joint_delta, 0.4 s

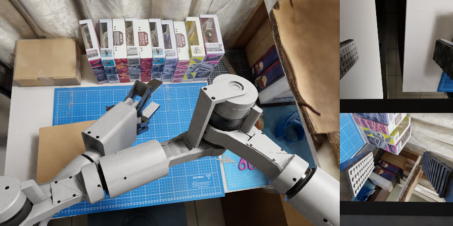R joints -8 115 30 -74 5 145 2, 412 -87 323, 68 -61 -41, 48 -6 88, 60. L joints 43 92 -99 -107 -22 149 -29, 377 432 159, -1 -1 -100, 1 -100 1, 81. Camera 234 -42 775, 28 -16 -95, -12 -98 13

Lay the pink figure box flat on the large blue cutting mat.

R479472327357594475395499
